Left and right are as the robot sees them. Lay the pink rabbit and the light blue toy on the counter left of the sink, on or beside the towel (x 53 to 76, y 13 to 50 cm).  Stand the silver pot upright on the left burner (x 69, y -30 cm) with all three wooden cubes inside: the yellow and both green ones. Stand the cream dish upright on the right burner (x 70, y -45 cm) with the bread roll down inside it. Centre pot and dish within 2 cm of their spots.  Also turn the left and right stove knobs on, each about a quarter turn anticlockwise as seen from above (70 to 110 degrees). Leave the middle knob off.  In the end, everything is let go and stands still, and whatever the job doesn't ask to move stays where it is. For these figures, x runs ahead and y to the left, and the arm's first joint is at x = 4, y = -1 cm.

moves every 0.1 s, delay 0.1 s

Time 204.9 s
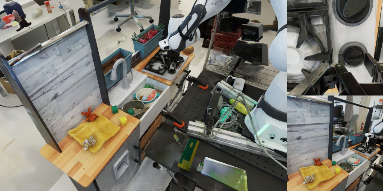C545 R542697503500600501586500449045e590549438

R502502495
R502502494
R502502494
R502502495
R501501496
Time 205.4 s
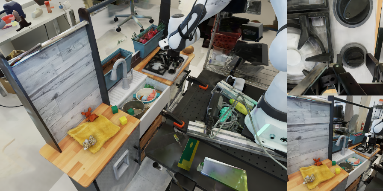C545 R543698503501600500586499449045e590549438

R501501497
hold
R500488497
R501476495
R495469491500504501500
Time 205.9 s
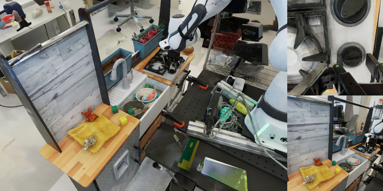C545 R543696502500600500586499448045e590547437

R490465486500508501500
R481475478500515500500
R473486472500521499500
R469496466500525499500
R467502464501526499500
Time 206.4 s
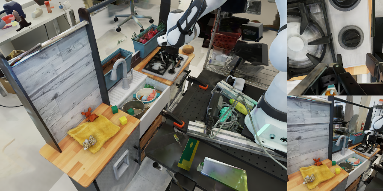C545 R536691495499600497576499435045e587542434

R469504464502527499500
R471503466503528499500
R472502467503528499500
R472501468504528499500
R472500467504528499500
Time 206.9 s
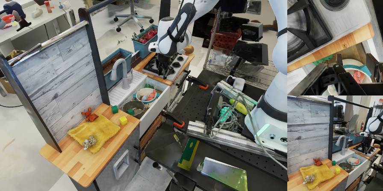C545 R523695478500600497549497413045e575541429

R473500467503528499500
R481498477503521499500
R483497482503519499500
R485497486503517500500
R486497487503517500500
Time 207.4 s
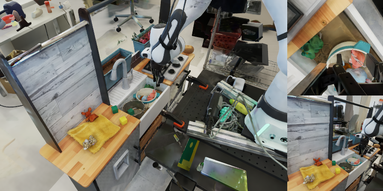C545 R516697469500600497528497404045e567540424

R487497488503514500500
R489497489503512500500
R490497491504510500500
R491497493503509500500
R492496494503509500500
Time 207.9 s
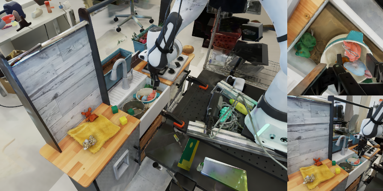C545 R513698463501600497515497401045e563540421

R492496495503508500500
R492496495503508500500
R492496495503508500500
R493496497503506501500
R495496499503504501500
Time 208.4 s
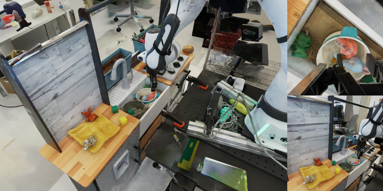C545 R511698461501600497508497400045e561540419

R497496501503503501500
R497495502503503500500
R497495502503503500500
R496495502503503500500
R497496501502502500500
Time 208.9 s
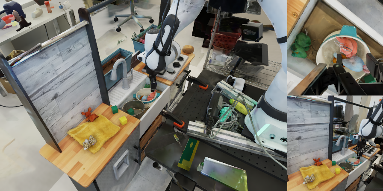C545 R510698461500600499506499400045e561540418

R498497500
R500498500
hold
hold
hold
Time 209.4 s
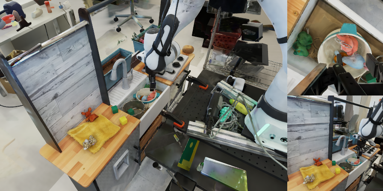C545 R510697461500600500505500400045e560539417

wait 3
R496510504
R492520507
R492529508
R492536507
R494533506
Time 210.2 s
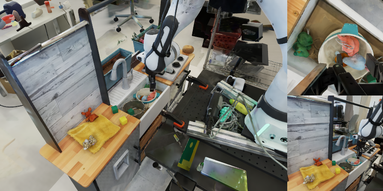C545 R510700461501600499505499400045e559542418

R495532505
R496528504
R496522504
R496521504
R496519505
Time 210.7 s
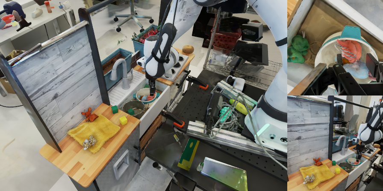C545 R510707461501600499505499400045e558548419

R496518505
R497519505
R498519504
R498520503
R498518503
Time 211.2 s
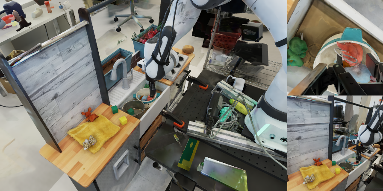C545 R511710460501600499505499400045e558550420

R497515504
R497513504
R497512504
R498511503
R498510503
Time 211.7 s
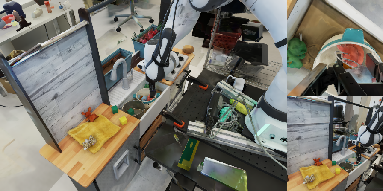C545 R510712461500600499505499400045e557552420

R498507502
R499504502
hold
R499498501
R500497500
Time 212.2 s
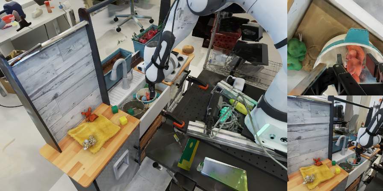C545 R510714461500600500505500400045e557555420

R500497499
R501498499
R501498499
R501498499
R501498499
R501498499
R501498499
R498498499500494500500
R495498499500488500500
R492498499500482500500
R489498499500479500500
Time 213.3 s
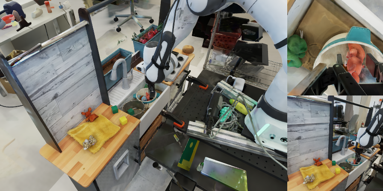C545 R509714461501600501514501401045e557555420

R491499499499484501500
R492502498498487500500
R493504499498489500500
R495508499498492500500
R497511498498494501500
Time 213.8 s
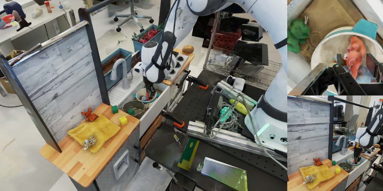C545 R507713461501600502530501404045e557555420

R498512498498496501500
R498511498498497501500
R497509500
R496507501
R496506501
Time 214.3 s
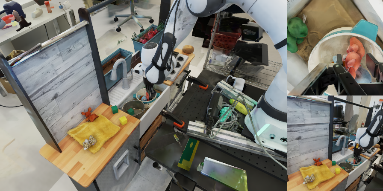C545 R507715461501600501532501405045e557556420

R497505500
R498504500
R499502500
hold
hold
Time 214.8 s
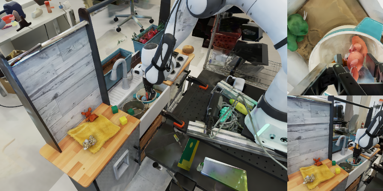C545 R506716461499600500533500405045e558558421

hold
hold
hold
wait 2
R501499500500501499460
R501499500500501499460
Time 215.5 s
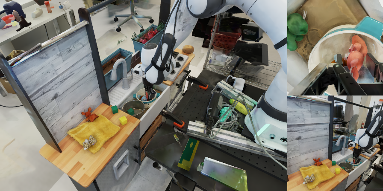C545 R506716461500600500533500405041e558558422

R501499500500501500460
R500499500500501500469
R502486498500501500476
R504473496500501500478
R505454496500501500479
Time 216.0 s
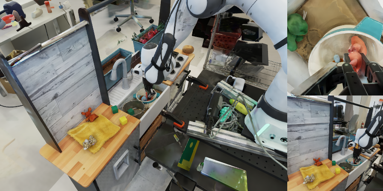C545 R505714461500600500533500406021e558554421

R506439494500501500479
R506430492
R506426488
R502431479498504499490
R498437471498506499490
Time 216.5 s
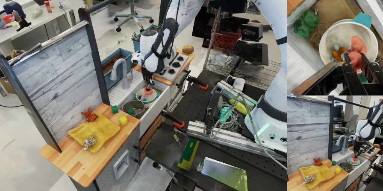C545 R503692461499600501533501405021e560540417

R491452462499513499490
R486466457499519499490
R487478461500518499490
R485487461500518499490
R484492463501519499490
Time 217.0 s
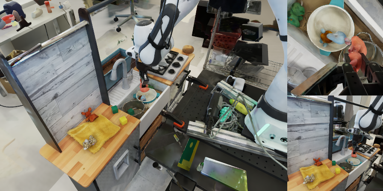C545 R496682447500600499515499401021e558529409

R482495464501520499490
R480495463501521499490
R478495462501521500490
R478494462501520500490
R485494474502515500490
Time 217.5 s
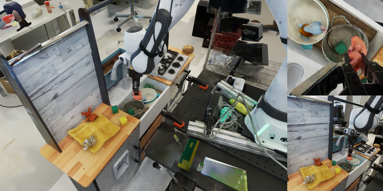C545 R487683431500600498492498400021e552529400

R484494476502515500490
R481494476502517500490
R475495472502520500490
R470495470501521500490
R466496469501521500490
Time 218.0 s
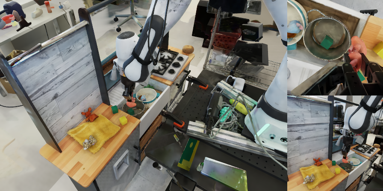C545 R479682421500600499474499403021e548529392

R466498471501520499490
R464501474501521499490
R463504476501521499490
R463506479502521500490
R460507480502521500490
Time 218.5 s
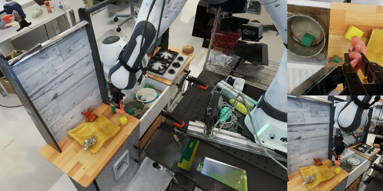C545 R467679408500600499451499413021e543531382

R458507481502521500490
R458507482501520499490
R456507483501520499490
R454508483501520500490
R454508484501520500490
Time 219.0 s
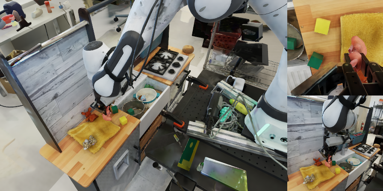C545 R451679398500600499430499428021e538538374

R464509489501515500490
R468512491502514500490
R472515493502513500490
R474516494501513499490
R476515494501511499490
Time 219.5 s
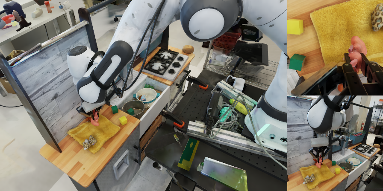C545 R442680393500600499421500439021e535545371

R481513497501509500490
R487514499501506500490
R492515501501504500490
R495516501501503500490
R497516501501503500490
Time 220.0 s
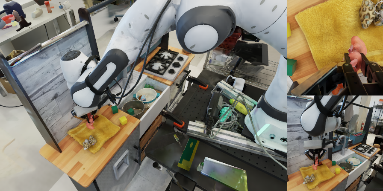C545 R438684391500600499418500443021e533551370

R497516501
R497515500
R496513500
R496510501
R496507501
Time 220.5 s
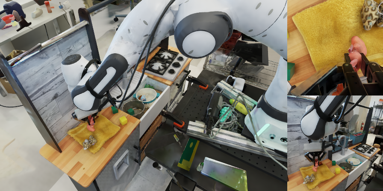C545 R438687391501600499417500444021e532554370

R497506501
R497505501
R497505501
R498505501
R498504501
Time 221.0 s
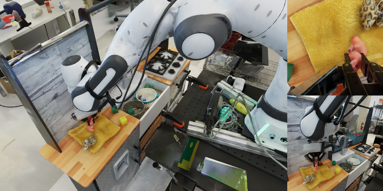C545 R437688391501600499416500445021e532555369

R499503501
hold
hold
hold
hold
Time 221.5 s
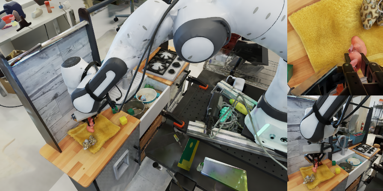C545 R437689391501600500416500445021e532556369

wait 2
R500499500500500500528
R501499500500500500528
R501499500500500500528
R501499500500500500518
R504488499500500500510
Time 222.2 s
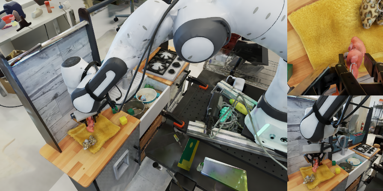C545 R437689391500600500416500445047e532555369

R507476498
R509458501
R512443504500501499500
R521457516501503499500
R530477525502506499500
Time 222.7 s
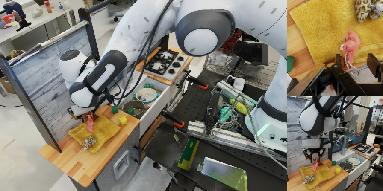C545 R435678394497600501416498446049e533550369

R535496527502507498500
R539509527502507499500
R540513526502507500500
R541513526502508501500
R540510525502508501500
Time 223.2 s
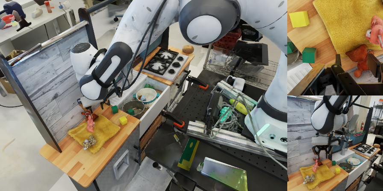C545 R447682407498600507411501455049e535544371

R537506522501507501500
R532502518501506501500
R527500514500505500500
R521497508500504500500
R517496505
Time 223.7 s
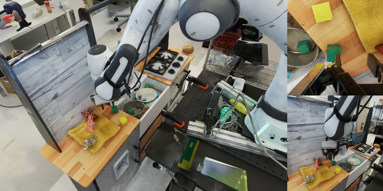C545 R456686416497600510408501462049e535543373

R515496503499502500500
R515496502499502500500
R514496502
R513496502499502501500
R513496502
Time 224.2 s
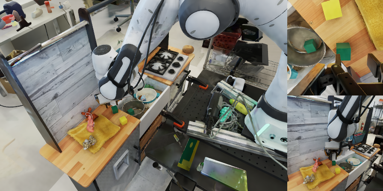C545 R459687418497599511407501464049e536543374

R513496502499502500500
R511496500
R508494498
R506494496
R505493496
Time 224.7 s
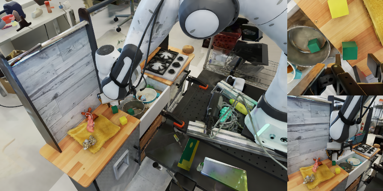C545 R461688420497599511406501465049e536542374

R505493496
R505493496
R505494496
R503496496
R502498496
R500500497
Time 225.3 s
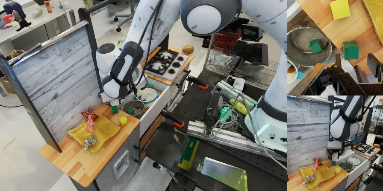C545 R462686419497599510406501466049e537540374

hold
hold
R499501502
R499501502
R499501502
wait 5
R493511506500497500500
R487522512500495501500
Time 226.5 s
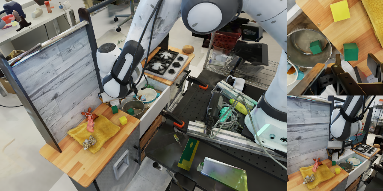C545 R462687419497600509407501464049e536542376

R487531513500496501500
R489537512
R492536509
R493532505
R493528503
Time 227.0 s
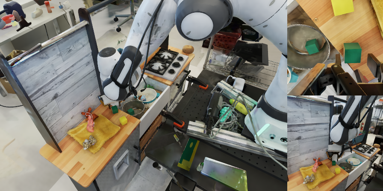C545 R461695422497600509407500462049e535548378

R493525503
R493518503501500500460
R494512503501500500460
R495508502501500500460
R497505502501501500465
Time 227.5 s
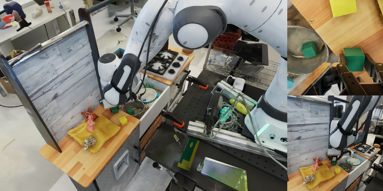C545 R460700422496600509408500461030e534552379

R503491500501501500471
R509477499501501500471
R524474503499502499471
R539473506497504498490
R541478507496504497490
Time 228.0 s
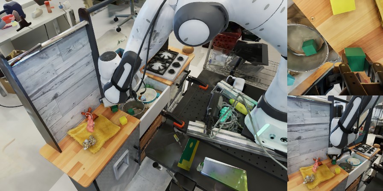C545 R462696423496600509407500463030e535549380

R544486507495504498490
R542492504494504498490
R539496501495504499490
R533497500495504499490
R524496498496503499490
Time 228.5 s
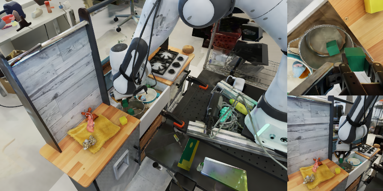C545 R476694428499600504406501466030e539542385

R519495497497503500490
R516495497497503500490
R515495497498503500490
R515496498498503500490
R514496498498503500490
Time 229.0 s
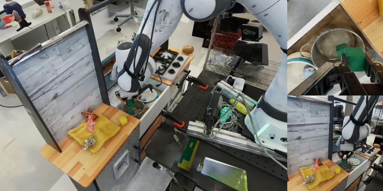C545 R481694429500600502405501468030e540540388

R514496498498502500490
R514496498498502500490
R511495498498502500490
R508495498
R505495498
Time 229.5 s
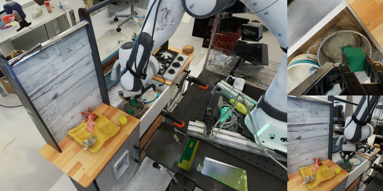C545 R484695429501600501405501468030e541539389

R504495497
R504495497
R503496497
R502497498
R501498499
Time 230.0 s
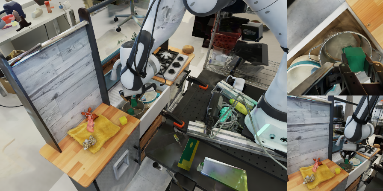C545 R485693428500600500405500470030e542538389

hold
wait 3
R496513503
R492524505
R491537506
R491548506
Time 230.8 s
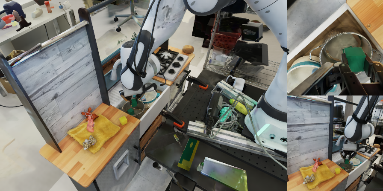C545 R485695428501600500405501470030e541540389

R492554506
R493556506
R493551506
R493545506
R492538506
